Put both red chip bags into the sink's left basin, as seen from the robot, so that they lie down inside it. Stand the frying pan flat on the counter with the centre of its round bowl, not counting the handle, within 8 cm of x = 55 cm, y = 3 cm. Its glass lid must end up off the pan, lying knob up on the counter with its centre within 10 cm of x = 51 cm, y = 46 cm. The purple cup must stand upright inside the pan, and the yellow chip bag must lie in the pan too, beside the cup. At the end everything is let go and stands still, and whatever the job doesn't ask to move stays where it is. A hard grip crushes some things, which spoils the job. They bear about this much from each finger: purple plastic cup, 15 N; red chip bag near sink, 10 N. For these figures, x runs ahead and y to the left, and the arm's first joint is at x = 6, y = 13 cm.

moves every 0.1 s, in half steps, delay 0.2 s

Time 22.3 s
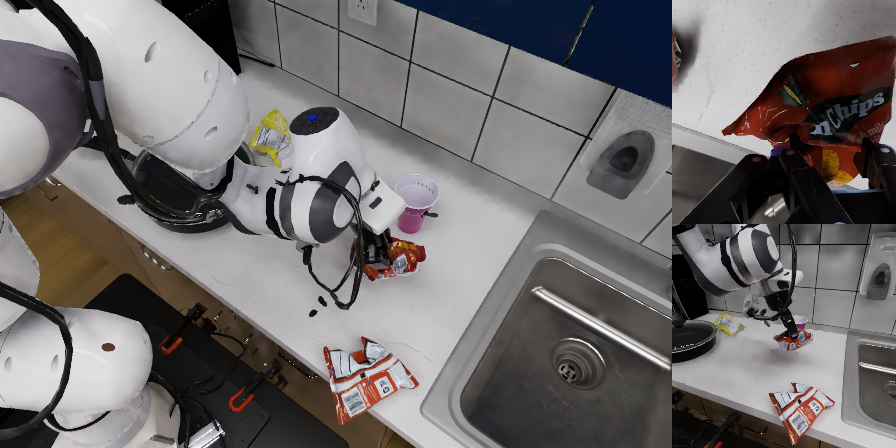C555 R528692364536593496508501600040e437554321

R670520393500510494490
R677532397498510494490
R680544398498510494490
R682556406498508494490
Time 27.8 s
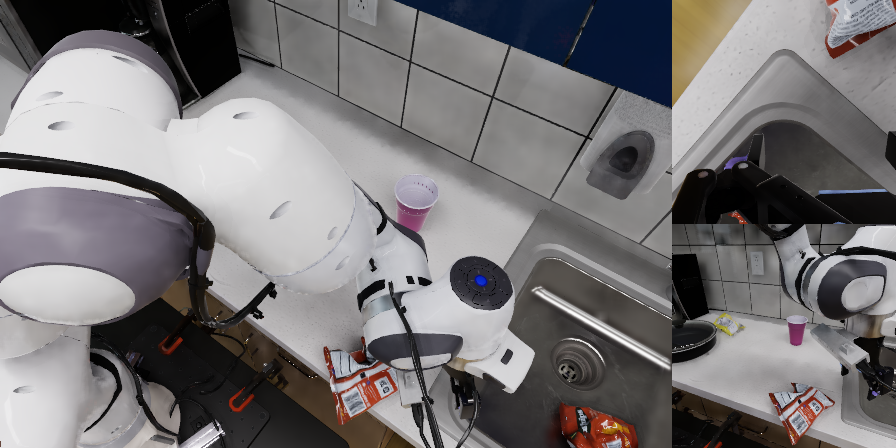C555 R547705315509600500487501599088e458560305

R345434516498466509500
R378446510498472507500
R420462503498478501500
R452476500498482499500
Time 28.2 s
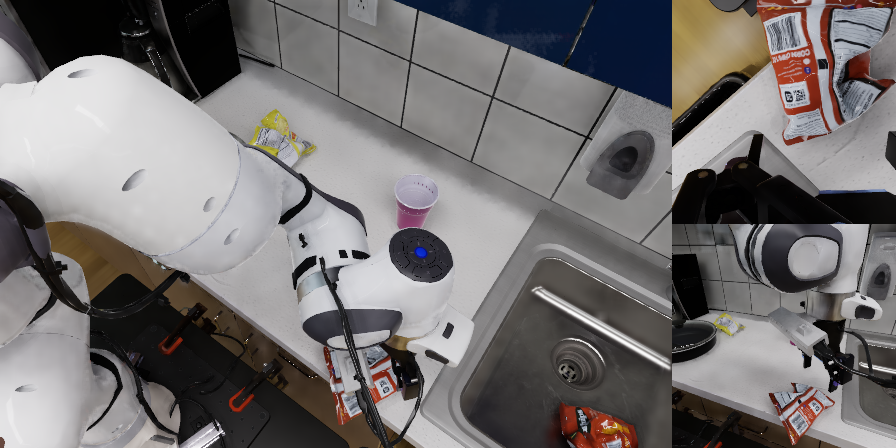C555 R522696319500600501473499596088e439551302

R473484499497484497500
R481490499496486499500
R485492500496488499500
R487490499495488497500
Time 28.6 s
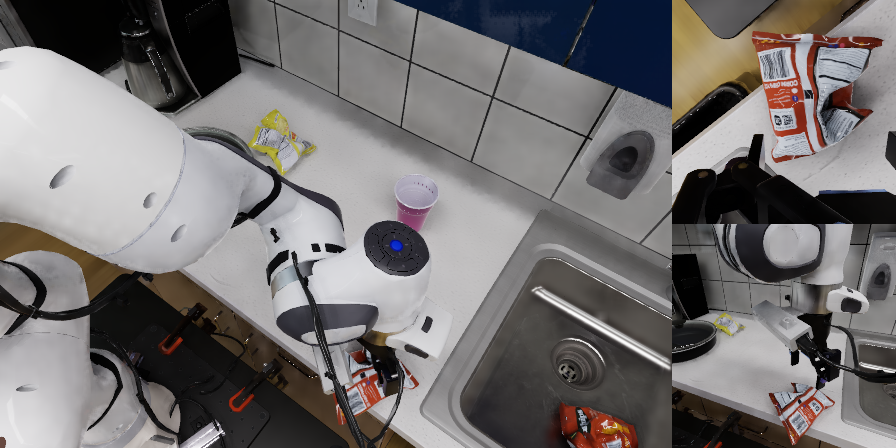C555 R516693319499600502470498595088e431550299

R490490501497490497500
R493492498499494498500
R497494497
R499496496
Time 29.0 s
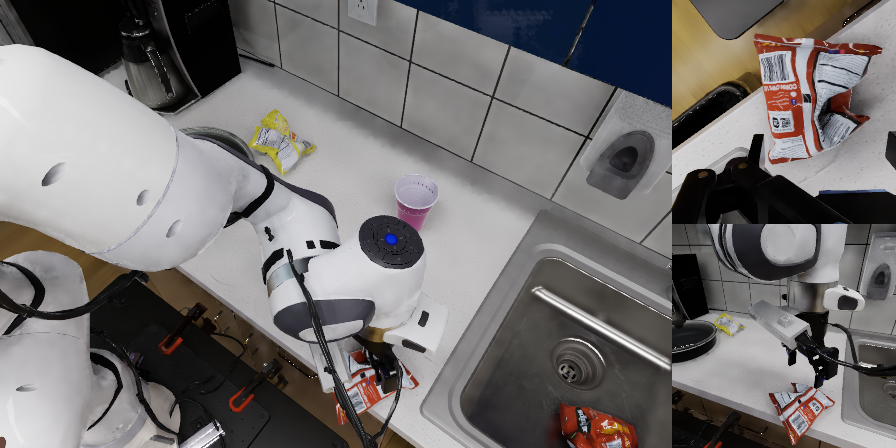C555 R515693319499600500466500594088e430549299

R501500496
R501502496
R503502497
R503502497
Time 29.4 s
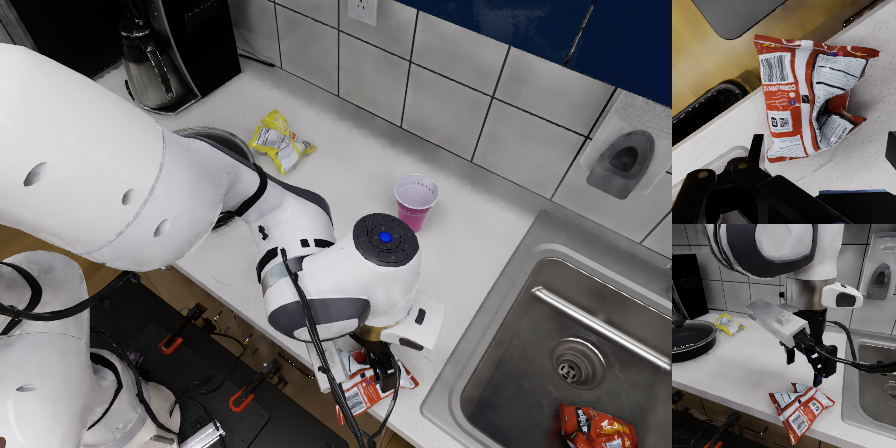C555 R514692319500600500465500594088e428549299

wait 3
R502502501
R502502501
R501526502
R497548503
R495580503500502500500
R495602505
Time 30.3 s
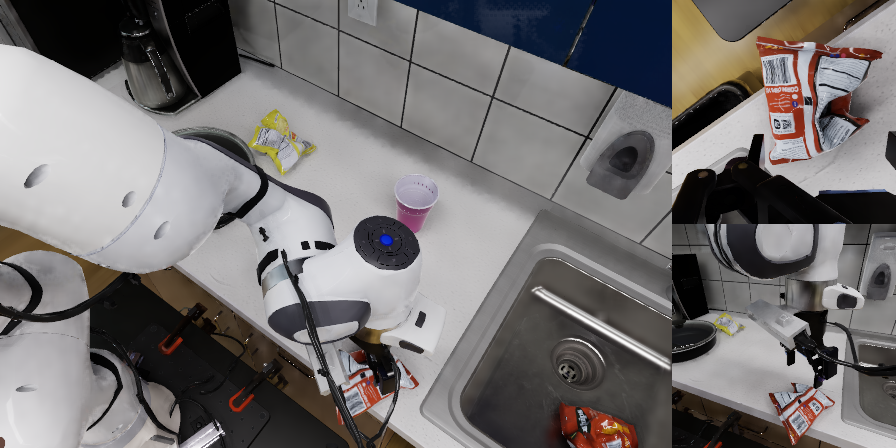C555 R514692319499600500465500594088e430549299

R498610507
R502608508
R506590509
R509576510501504496500
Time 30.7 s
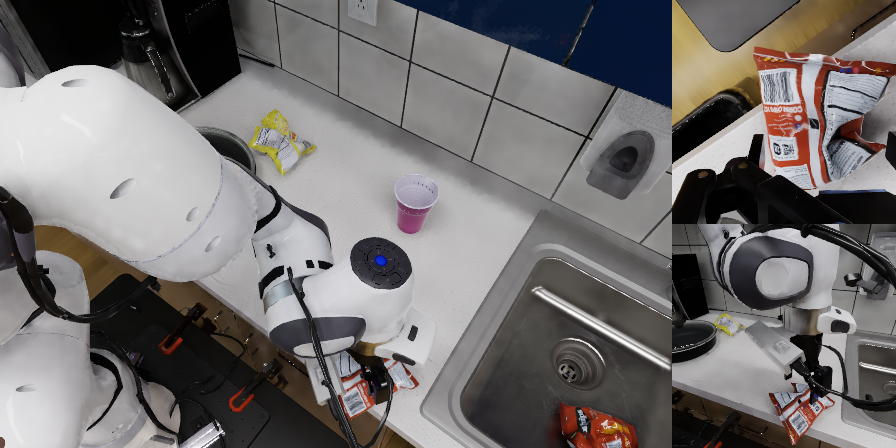C555 R512704318498600499465500594088e439552302

R513548509503504495500
R515528510503504495500
R516512512503504495460
R515504510503504495460
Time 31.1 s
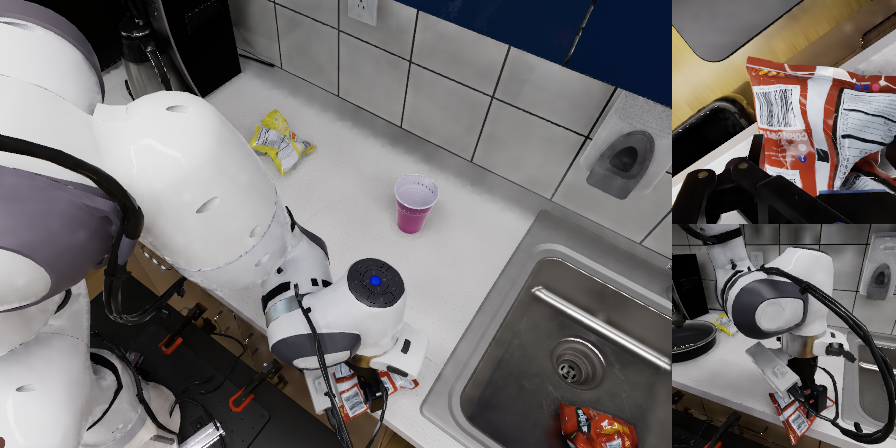C555 R511715318498600499465500594088e449555305

R513504509503504495460
R510504508503504495467
R508504506501502496477
R505506505501500498486
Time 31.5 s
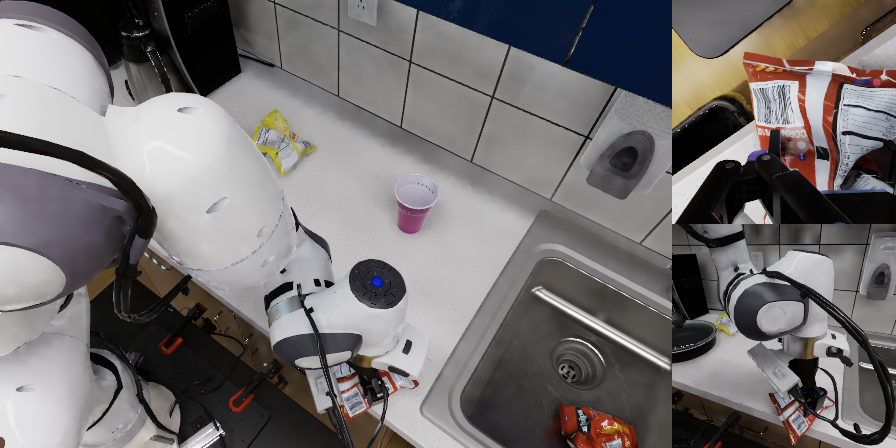C555 R512715318498600500466500594061e451556306

R503504503
hold
hold
R501486502
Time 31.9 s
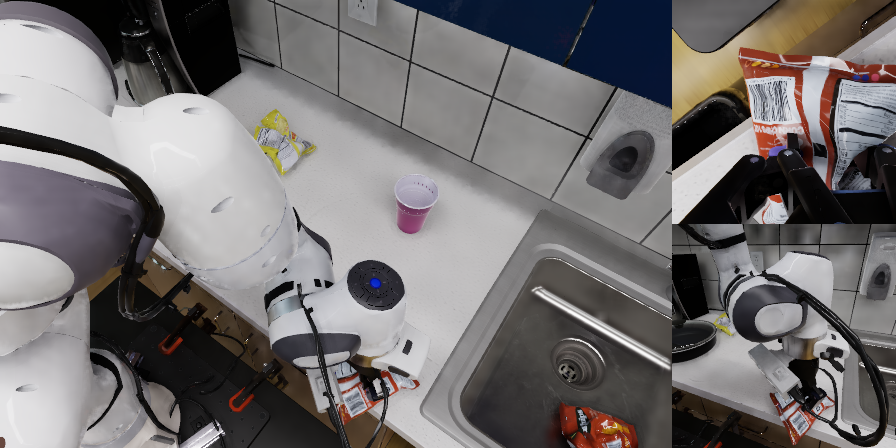C555 R513716319500600500467500594042e451556306

R500472500
R500450500
R497428497
R492420494
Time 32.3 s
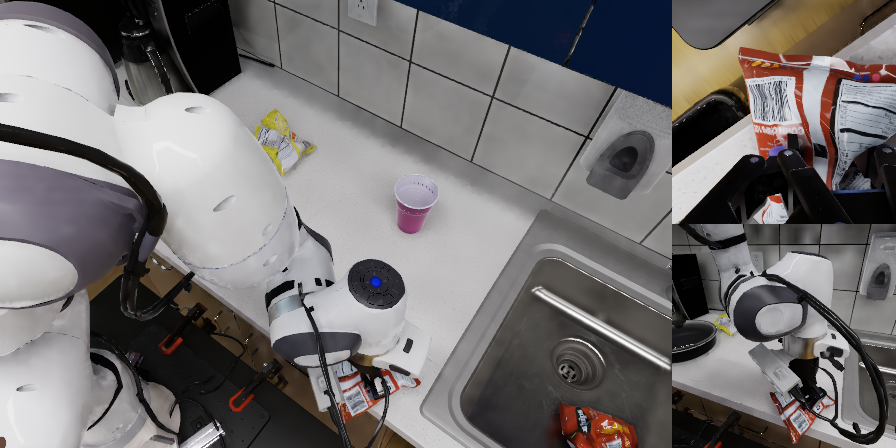C555 R514715320500600501466500594042e451556306

R490420492
R485438491
R482458488
R480474487
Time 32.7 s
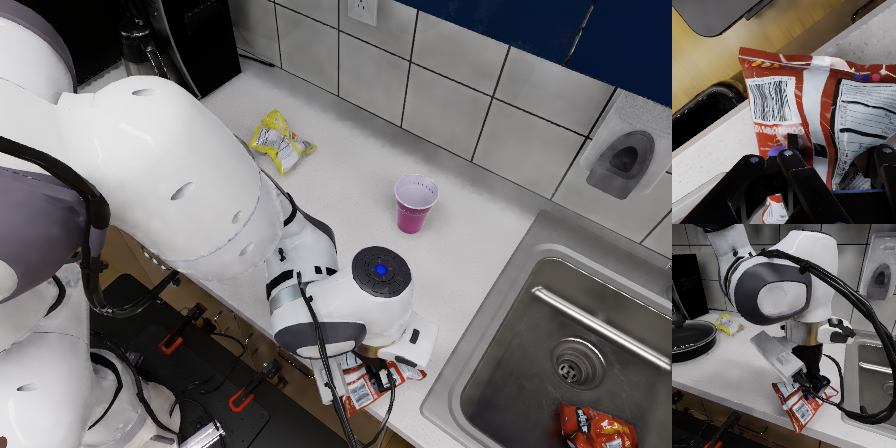C555 R515707321501600502466499594042e445553304

R477484485495500503500
R477486485495500503500
R479486485495502503500
R484486488
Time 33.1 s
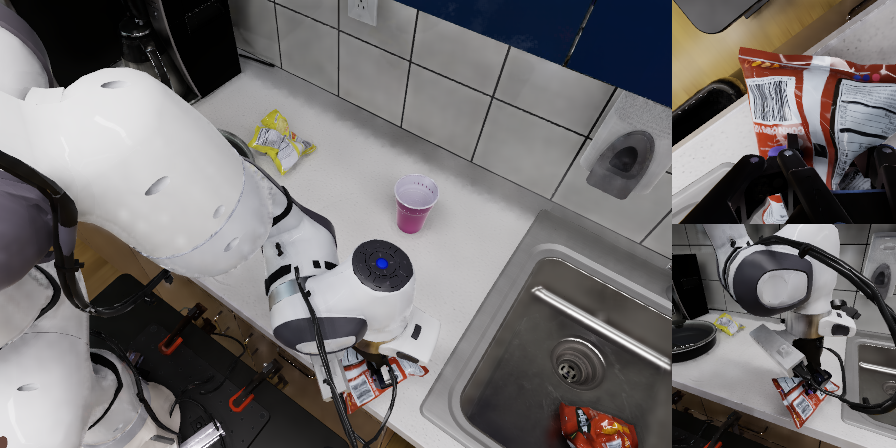C555 R515705321501600502466499594042e442552303

R490488492
R493492498
R498496501
hold
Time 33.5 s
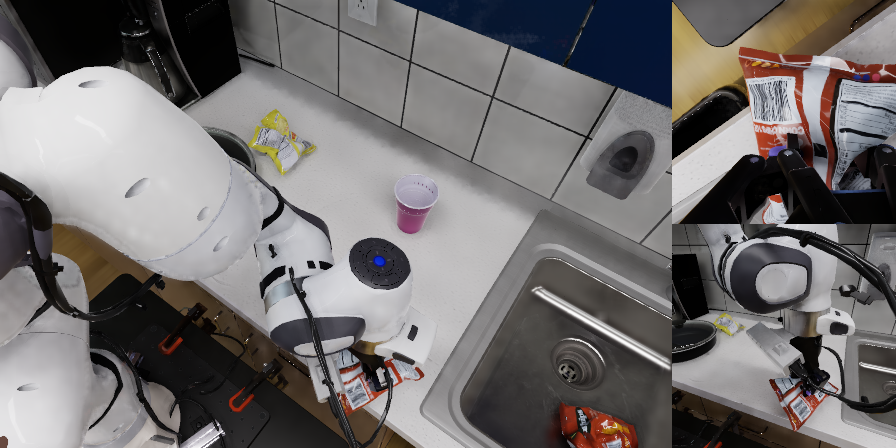C555 R513703319500600500467500594042e439551302

hold
R502504499
R502504499
R502504499
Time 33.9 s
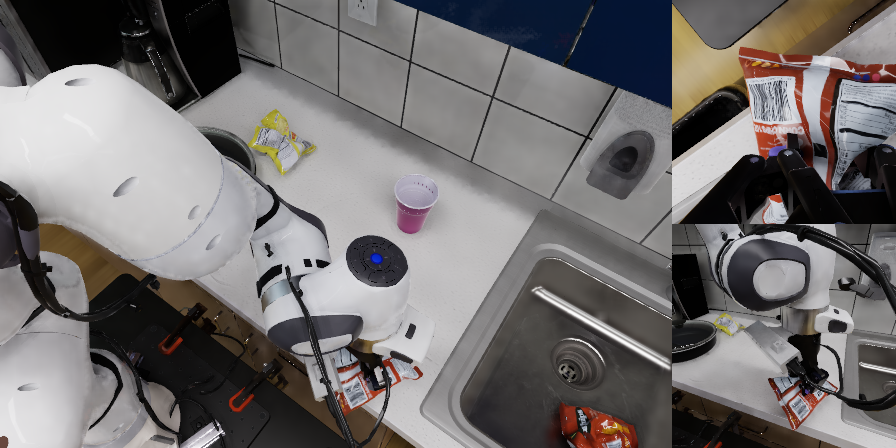C555 R513703319500600500467500594042e439551302

R502504499
R502504499
R502504499
R502504499
R525504502500496500500
R549504504
R596504510500490500500
R636506512501484502500
R671510514501482502500
R693516517501480504500
R706520520501480504500
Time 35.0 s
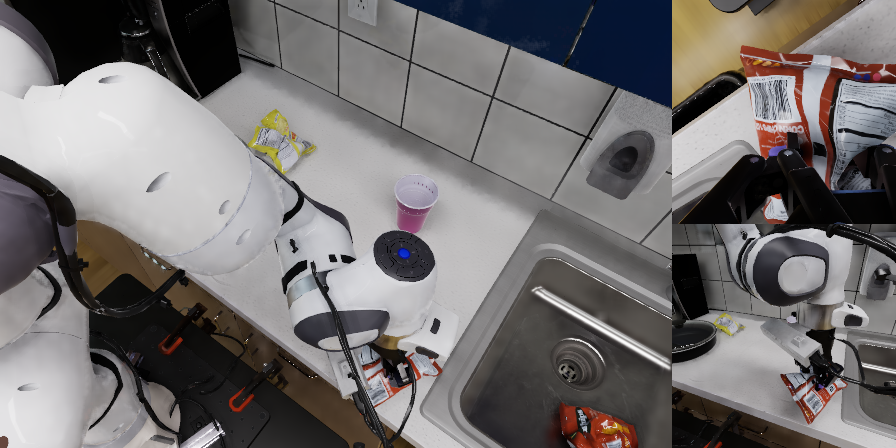C555 R524701320501600499464501593042e445553304

R711524523503480505500
R711530525505480505500
R712536528505480505500
R707554532507482504500
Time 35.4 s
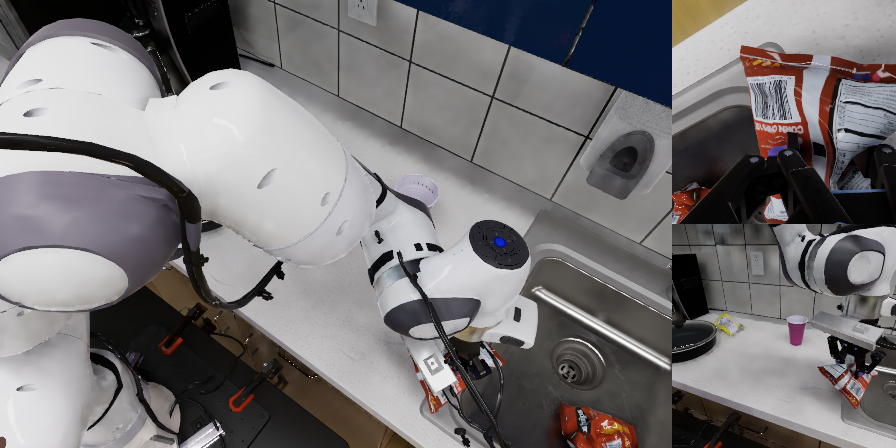C555 R552701321502600497455503589042e461562308

R704572535507484504500
R679596535509486504500
R658612535509488504500
R618616531511492503500
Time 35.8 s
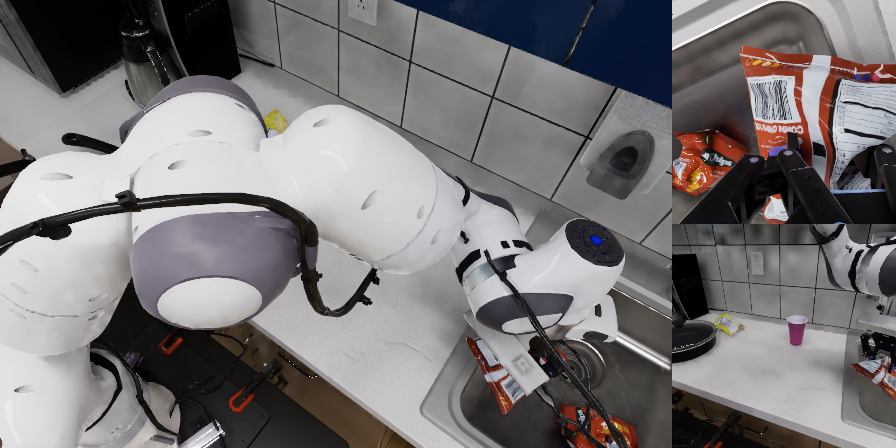C555 R579705323501600495448505585042e478577311

R588612528511494503500
R561606525511496503500
R542598524513498503500
R528596521513498503500
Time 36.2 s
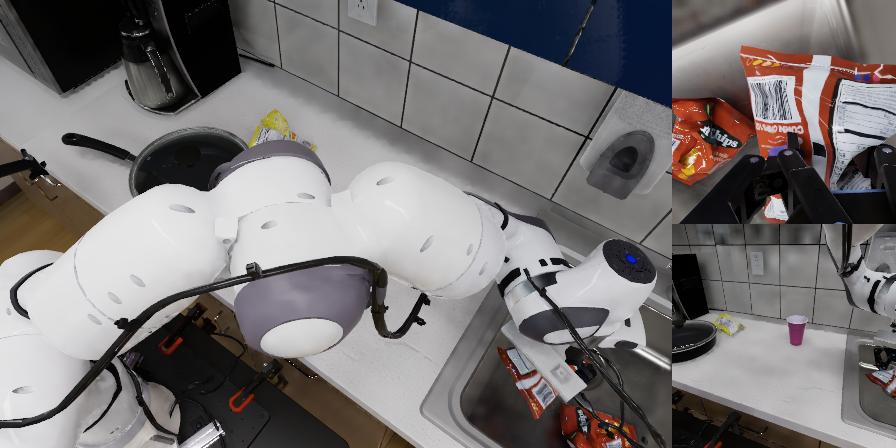C555 R594721324501600494445505583042e490597313

R520596520513498501500
R517592518513498501500
R517588518514498498500
R520576520514498496500
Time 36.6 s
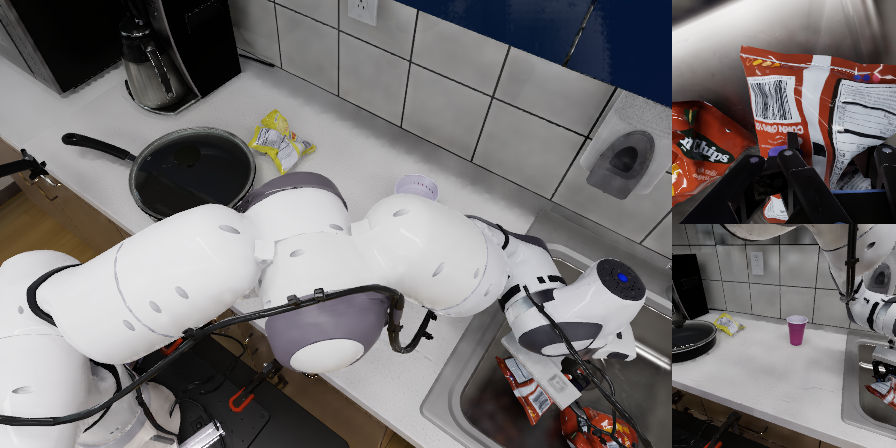C555 R597734325499600494445504583042e495609313

R519566518514500496500
R519544518514500496500
R519526518514500496500
R519514518514500496500
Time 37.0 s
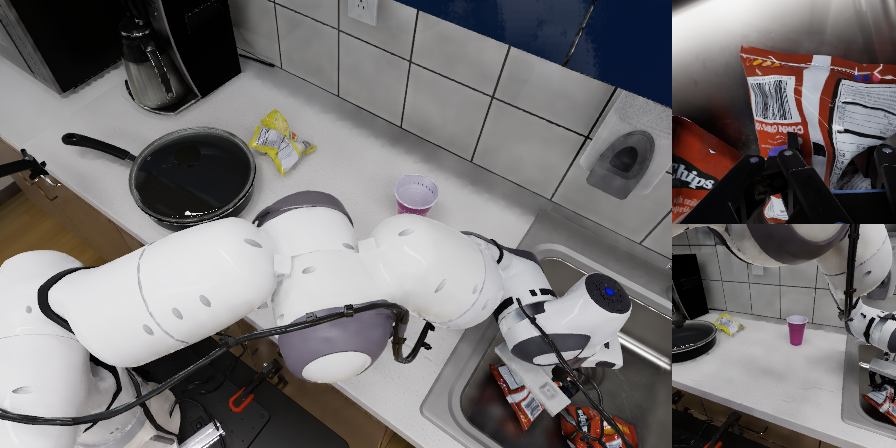C555 R596744325498600494444504583042e497617314

R517508516514500496500
R512508515514500496540
R510510514514500498540
R509510510512500497540
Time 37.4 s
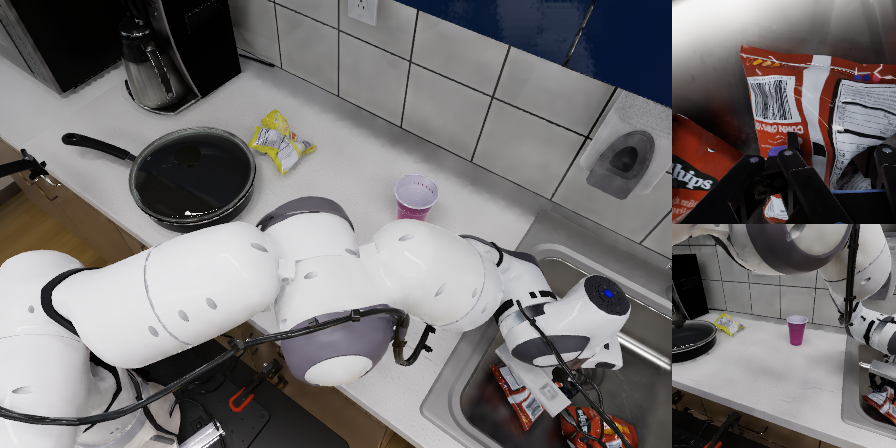C555 R598745325499600494444504583044e497619314

R506510507508500498533
R503508505504500499525
R502504506502500499516
R501500504500500500507
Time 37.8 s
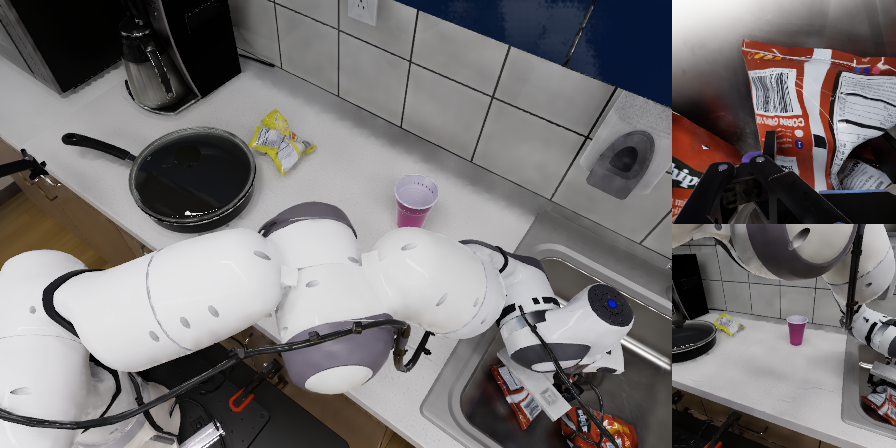C555 R599746326499600499444500583076e497620312

hold
hold
hold
hold
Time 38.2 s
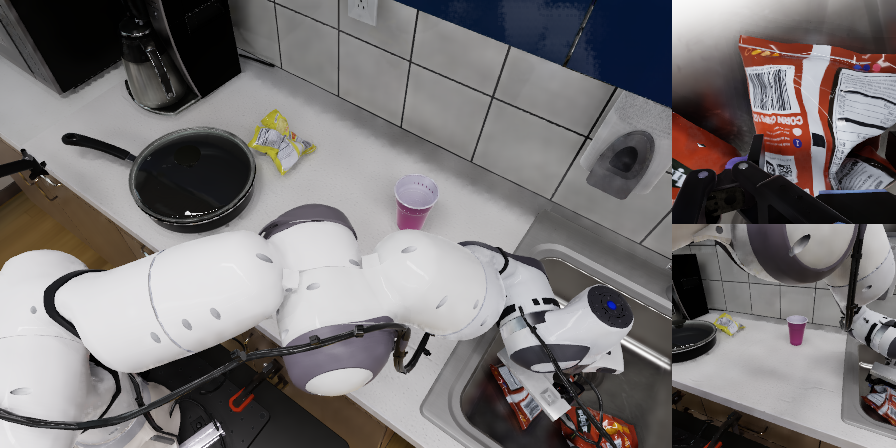C555 R599747327500600500444500583088e497620312

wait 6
R498476499
R496452499
R492412502
R484380502
R464358505498502507500
R446346508498504509500
R422332517497508511500
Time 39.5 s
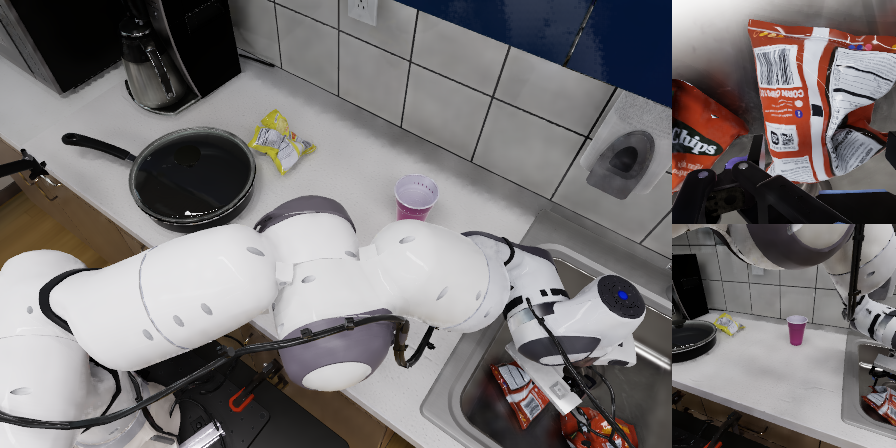C555 R602737328502600501444500583088e496615312

R402324522497510513500
R378324532496514516500
R359326539496516516500
R335350550496520518500
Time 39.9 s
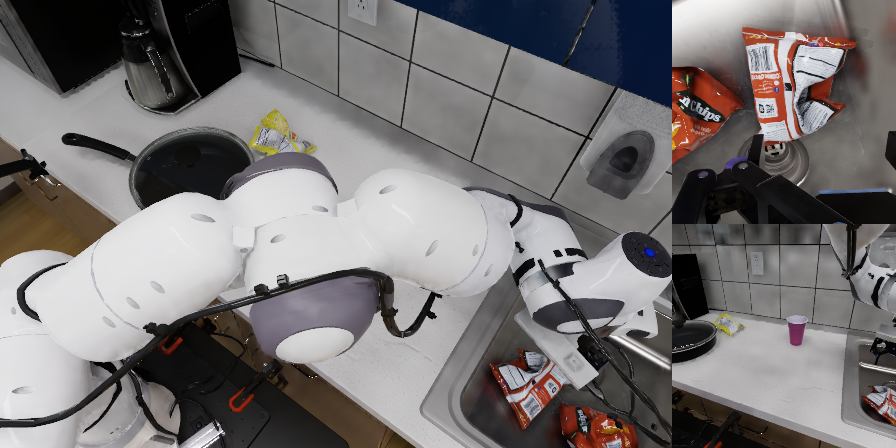C555 R597714332499600501445499584088e490598313

R319372558495522520500
R302412565495524522500
R293442570495526522500
R289470571495528522500
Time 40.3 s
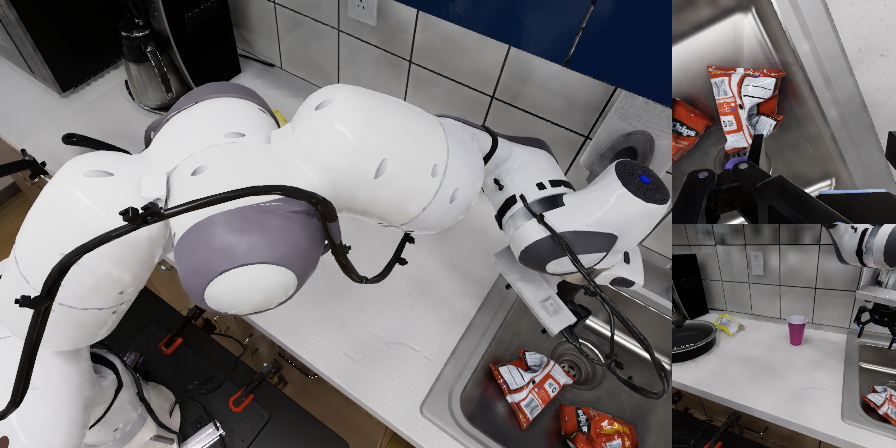C555 R579692342492600500452496588088e478579316

R289484571495528520500
R291490570495528520500
R294490573495528520500
R296486575495528520500
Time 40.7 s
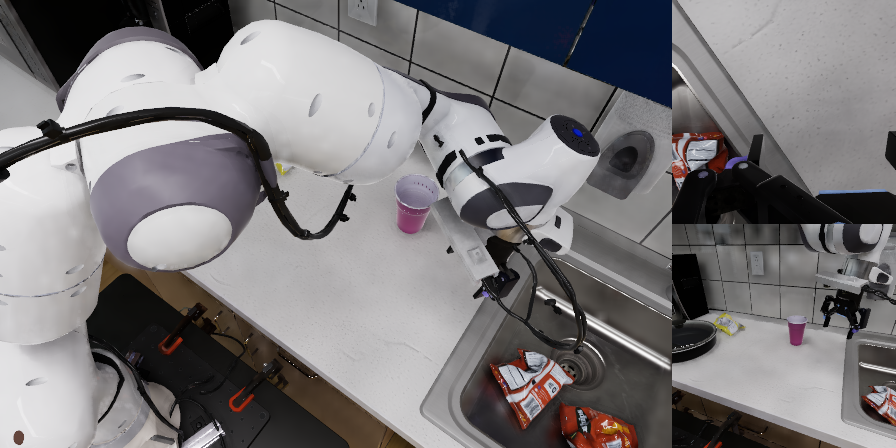C555 R552688356481598500463493593088e465567318

R300484574494528518500
R302484571494526518500
R304484571494526518500
R306484570494526518500
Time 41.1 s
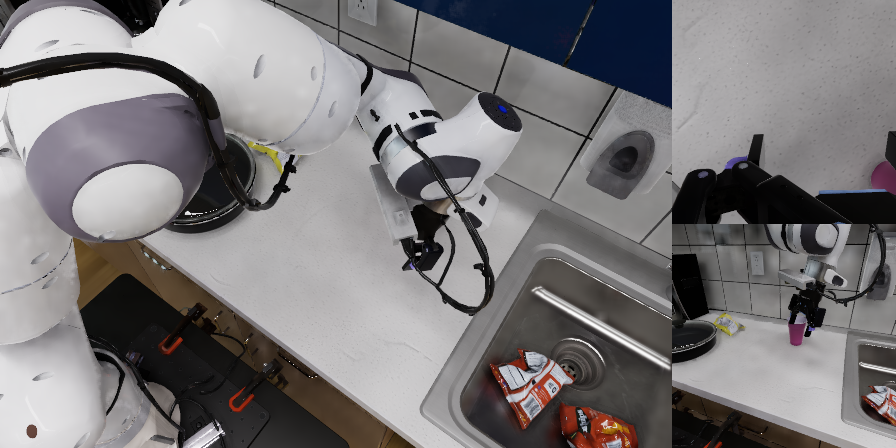C555 R525689370471596502476491597088e455561320

R308484572494528518500
R312486571494526518500
R314488572494526516500
R318490571493526514500
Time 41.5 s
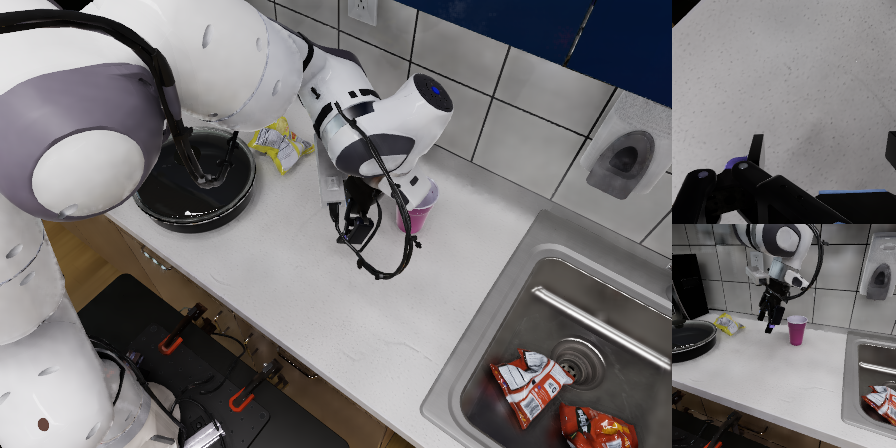C555 R497688384461592504488490599088e446557320

R321492573493524512500
R325496573494524510500
R326498575494524510500
R327500575496522507500
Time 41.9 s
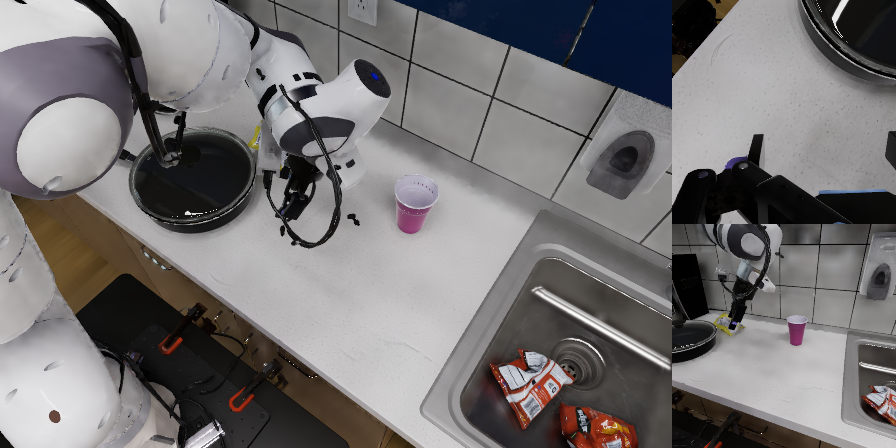C555 R469687398452587507500492600088e440555322

R329500574496522507500
R331500574496522507500
R333502573494522508500
R334504577494520508500
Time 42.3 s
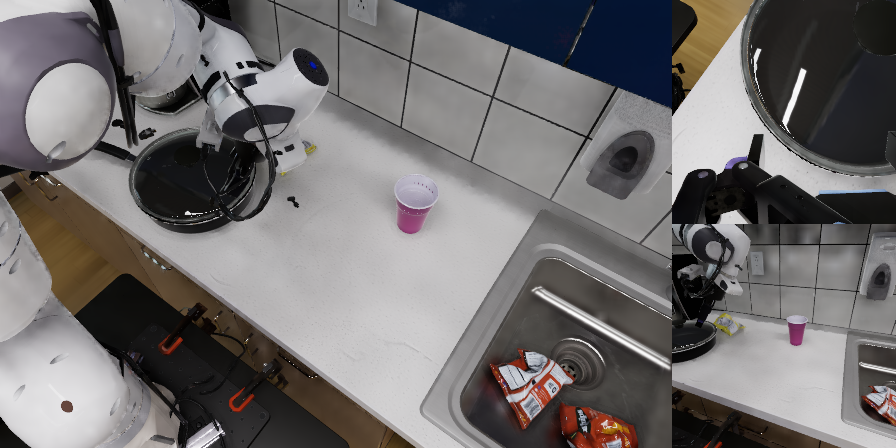C555 R442687412446584511510493599088e434555325

R335510579494520508500
R334512585494520510500
R334512592495520512500
R345512593495520512500
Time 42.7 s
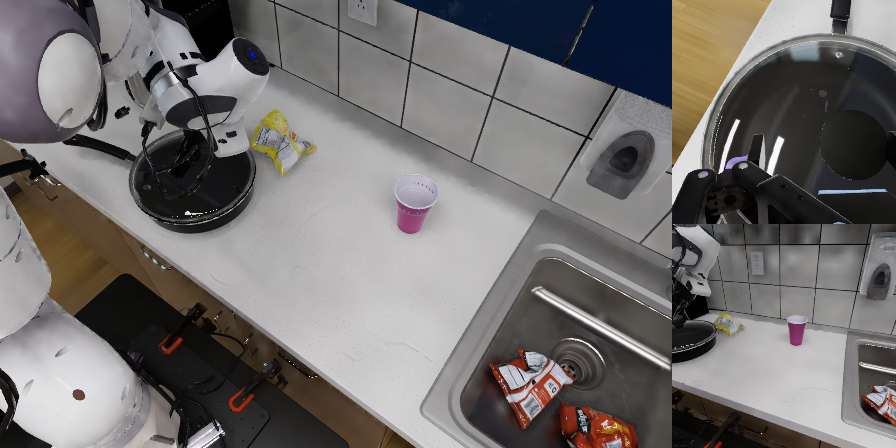C555 R415687424443581514518496598088e429556329

R352512591495518512500
R384512576496516509500
R411510563498514507500
R449508542497510505500
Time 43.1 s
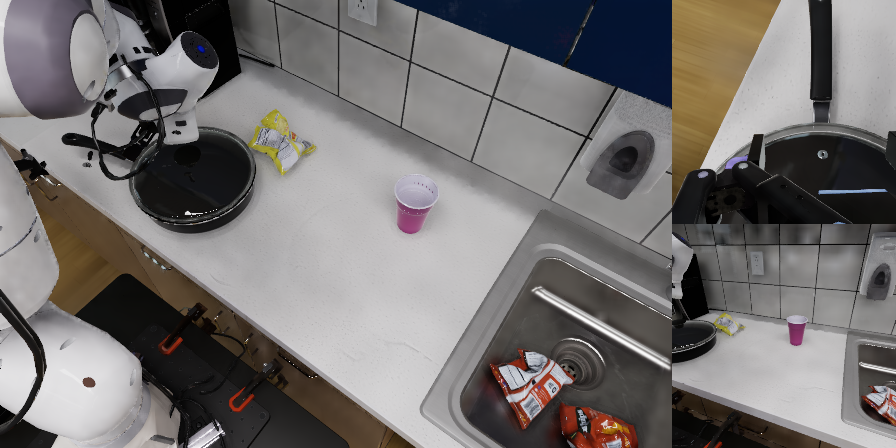C555 R391688435440578517525498597088e426559336

R476504527497508503500
R493502519498506501500
R497500513498506501500
R496498509
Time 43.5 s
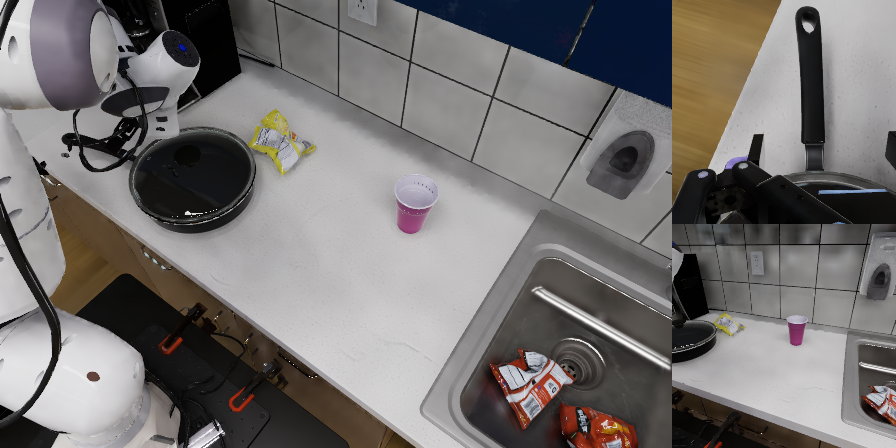C555 R383689441438576518528500596088e425562341

R496498509
R496498507
R497500505
R496500501
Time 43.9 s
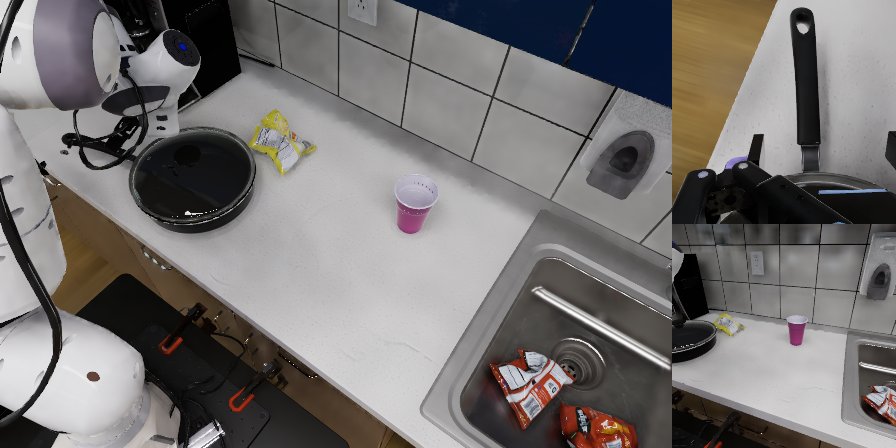C555 R383689442438576519530500595088e426562342

hold
hold
hold
hold
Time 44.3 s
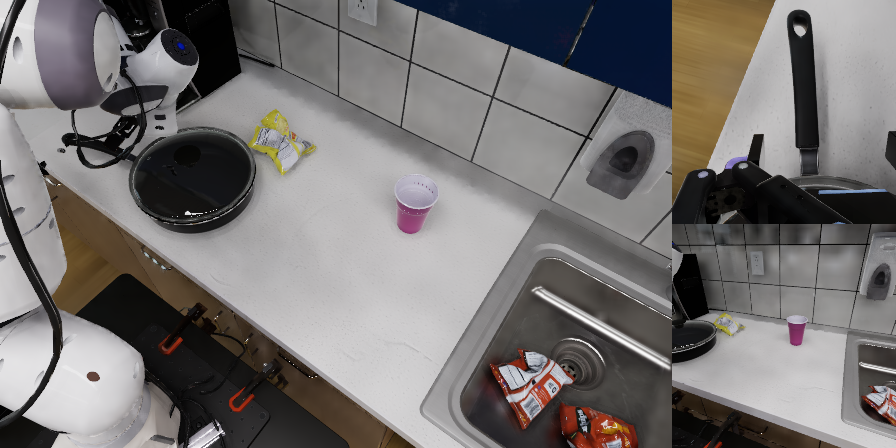C555 R382689442438576519531500595088e426562342

hold
R486518502
R470536506
R449558509
R434574516500498500500
R433578520
R438578523
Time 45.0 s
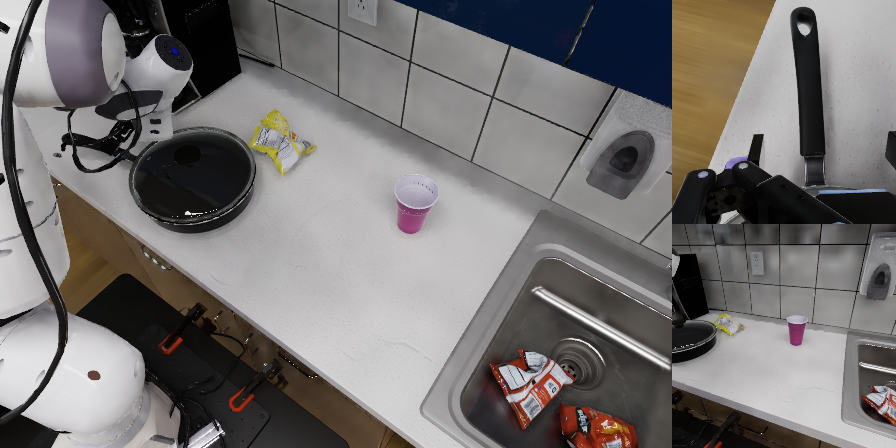C555 R378694442439577519531501595088e425564345

R452564523
R462552522
R478532518505498503460
R490516515505498503460
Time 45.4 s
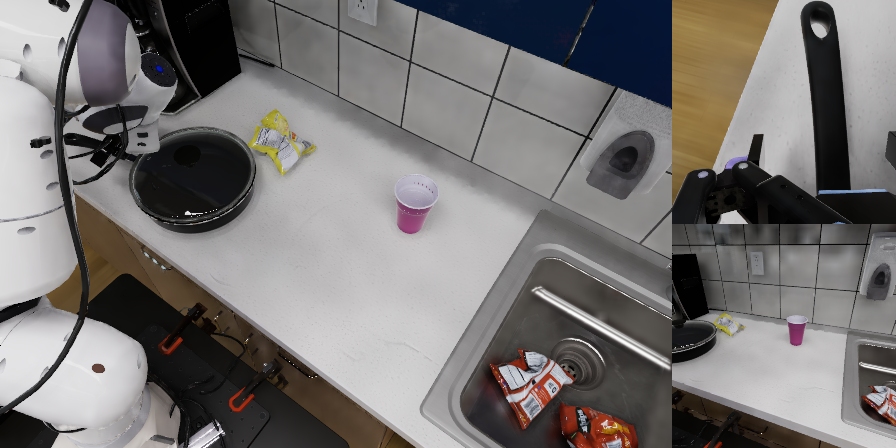C555 R369704444439578518531502595088e424571354

R496504509504498501460
R498498507506498500460
R499498504506498500460
R499498502504496501460
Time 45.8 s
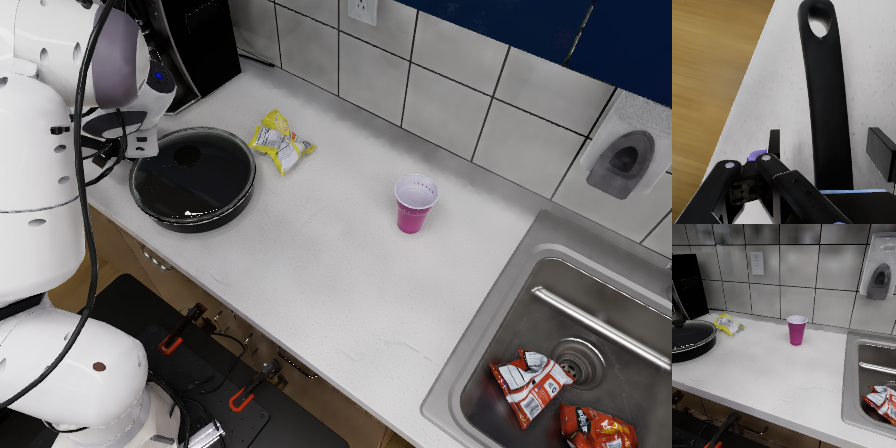C555 R367708445439577518531502595061e425574357

R500498500502498499460
R500500500502498499463
R500500500500498500472
R500500500500498500476
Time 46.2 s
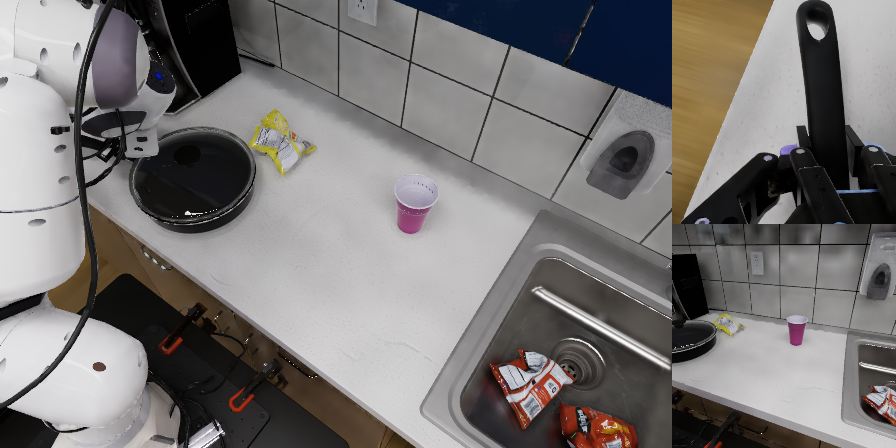C555 R367707446439577519530500595026e424574357

R499500498500498500476
R499500498500498500476
R504486493
R509472487
R525466469
R539462450
R564460423
R585460401
